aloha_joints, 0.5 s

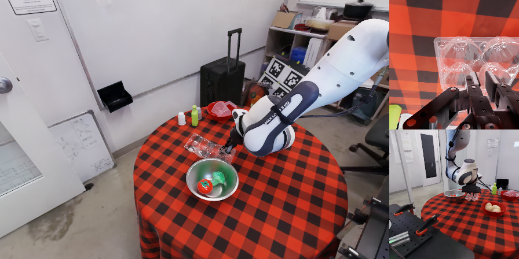R joints -24 57 20 -107 -2 188 -36, 703 -18 61, 47 18 -86, -36 93 0, 15. Camera 305 489 699, 58 -52 -63, -68 -73 -4
[-0.412, 0.995, 0.342, -1.872, -0.037, 3.278, -0.624, 0.18]

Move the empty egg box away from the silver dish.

[-0.369, 0.937, 0.295, -1.899, -0.010, 3.205, -0.596, 0.00]
